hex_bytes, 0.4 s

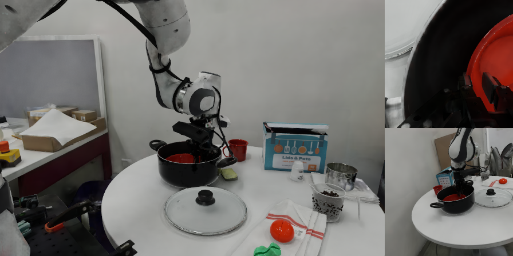R 25 380 868, -11 99 9, -75 -14 65, 22. Camera 440, 0 26 96, 100 0 0

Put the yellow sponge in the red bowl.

8037FE7FF800800800BED
